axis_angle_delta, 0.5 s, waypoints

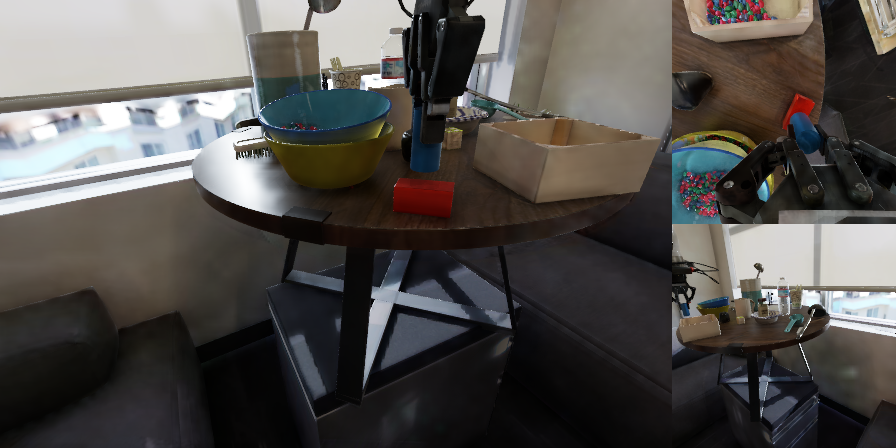R 432 233 90, 0 0 -100, -85 53 0, 30. Camera 213 494 162, 73 -49 -47, -58 -82 -5

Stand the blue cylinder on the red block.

position: -0.1 -0.2 -1.8; rotation: -0.90 0.15 0.40 0.2; gripper: 0.0
